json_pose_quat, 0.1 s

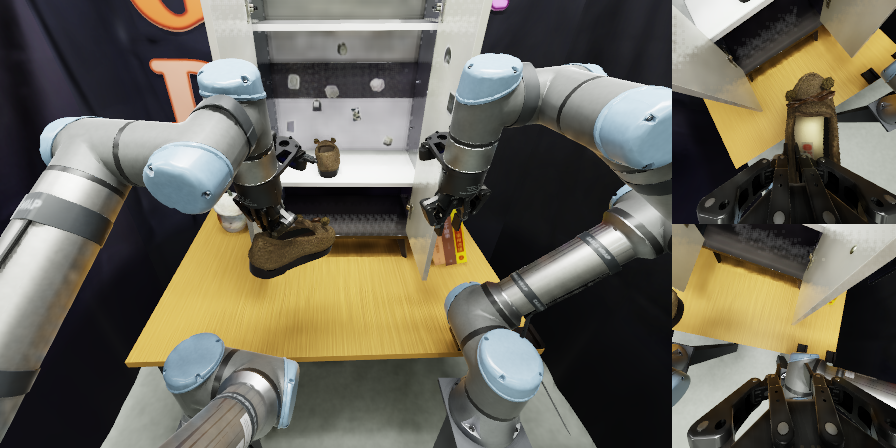R 182 -201 419, 20 -7 -98, 26 -96 13, 38. L 151 161 424, 28 1 -96, -49 -86 -15, 12. Camera -342 28 791, 82 1 -57, 0 -100 0
{"right": {"position": [0.182, -0.201, 0.419], "rotation": [0.050, 0.984, 0.138, 0.097], "gripper": 0.038}, "left": {"position": [0.151, 0.161, 0.424], "rotation": [0.042, -0.955, 0.261, -0.136], "gripper": 0.012}}

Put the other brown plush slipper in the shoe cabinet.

{"right": {"position": [0.182, -0.201, 0.418]}, "left": {"position": [0.161, 0.108, 0.465], "rotation": [0.011, -0.939, 0.273, -0.211], "gripper": 0.000}}
